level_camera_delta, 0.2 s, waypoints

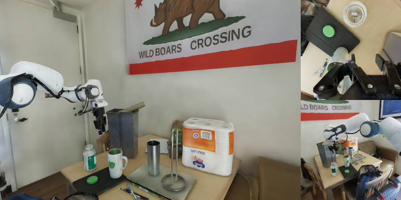R -325 314 954, 12 99 -3, 8 2 100, 50. Camera 569, 0 11 99, 100 2 0

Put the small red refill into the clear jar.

R505499509502499500500
